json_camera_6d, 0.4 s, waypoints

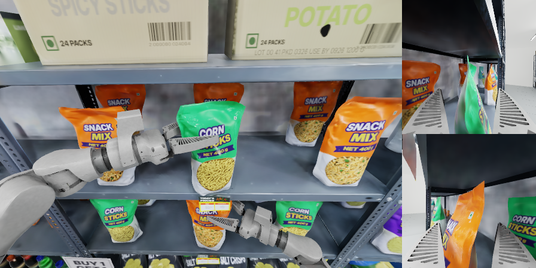R 64 299 679, -87 -30 40, 50 -44 75, 118. L 8 -15 451, 91 -28 31, 41 43 -80, 119. Base. Camera 420, -2 -87 -50
{"right": {"position": [0.064, 0.299, 0.679], "rotation": [0.043, -0.847, -0.530, 0.497, -0.441, 0.747], "gripper": 0.118}, "left": {"position": [0.008, -0.015, 0.451], "rotation": [-0.093, -0.856, -0.508, 0.411, 0.432, -0.803], "gripper": 0.119}, "base": [0.000, 0.000, 0.000]}

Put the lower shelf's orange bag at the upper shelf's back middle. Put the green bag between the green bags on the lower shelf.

{"right": {"position": [0.032, 0.292, 0.685], "rotation": [0.043, -0.844, -0.535, 0.501, -0.445, 0.742], "gripper": 0.105}, "left": {"position": [0.032, -0.023, 0.456], "rotation": [-0.096, -0.849, -0.520, 0.419, 0.440, -0.795], "gripper": 0.108}, "base": [0.000, 0.000, 0.000]}
